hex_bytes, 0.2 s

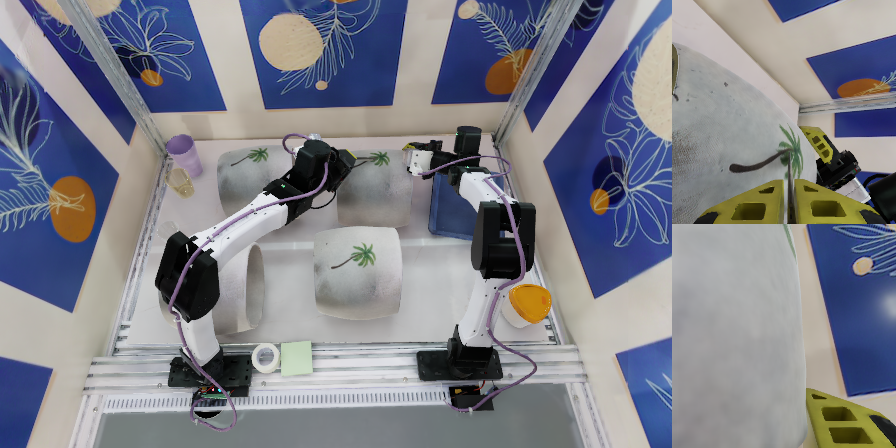R 175 799 692, -74 33 58, 12 -79 60, 12. L 17 718 604, 53 39 75, 47 -87 13, 4. Camera 988, -2 86 50, 100 2 0

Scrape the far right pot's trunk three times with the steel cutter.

800800800800800800E9281B7A675080D8077FEFFF
